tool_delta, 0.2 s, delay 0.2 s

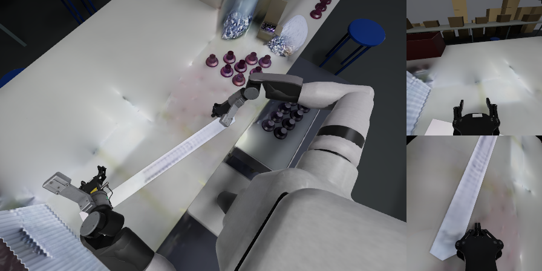R 55 778 352, -58 81 -9, -73 -47 49, 0. L -437 649 33, -61 59 53, 68 4 73, 70. Camera 805, 0 96 29, 100 0 0

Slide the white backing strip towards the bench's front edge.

R497496504500500500500
